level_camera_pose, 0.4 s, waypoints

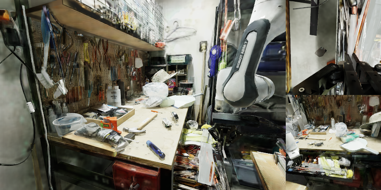R 344 349 553, 0 100 -2, -93 1 38, 8. Camera 291, 0 19 98, 100 2 0
R586587388500600498407501538008

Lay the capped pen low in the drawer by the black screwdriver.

R587597390500600498407500537000
